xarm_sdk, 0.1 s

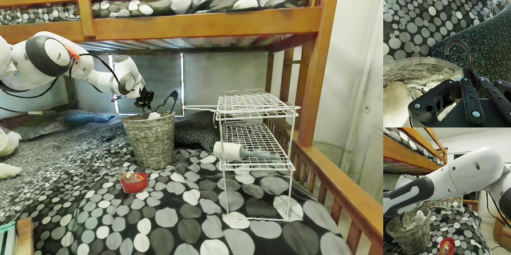R 710 598 279, 51 38 -77, 85 -7 53, 7. Camera 219 -481 510, 57 77 -30, 80 -60 -1
arm.set_servo_cartesian([709.8, 598.3, 278.6, 145.4, -21.1, 99.3])
arm.set_gripper_position(72)

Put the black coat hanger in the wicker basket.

arm.set_servo_cartesian([709.5, 609.9, 267.6, 145.0, -20.9, 100.9])
arm.set_gripper_position(5)
